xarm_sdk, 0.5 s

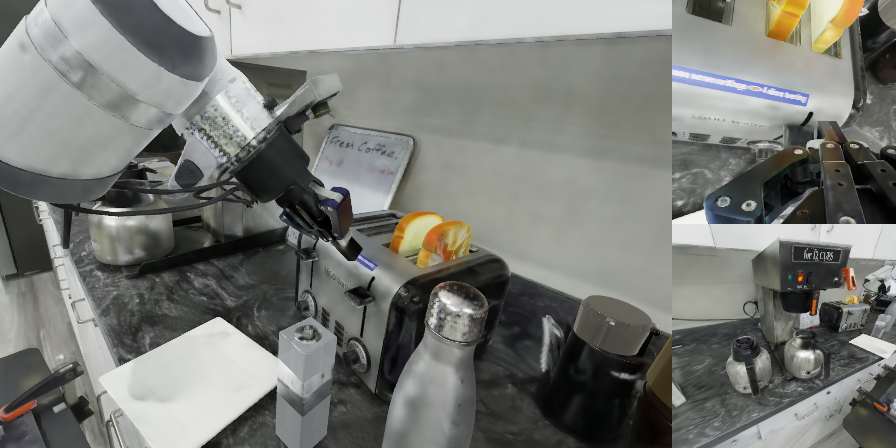R 434 -257 217, 54 -46 -71, -23 -88 40, 1. Camera 123 -470 387, 74 57 -35, 63 -77 9
arm.set_servo_cartesian([433.6, -256.8, 217.0, 150.2, -35.5, 3.7])
arm.set_gripper_position(14)

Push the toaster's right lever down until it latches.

arm.set_servo_cartesian([430.1, -250.9, 208.4, 140.7, -26.3, 6.5])
arm.set_gripper_position(0)
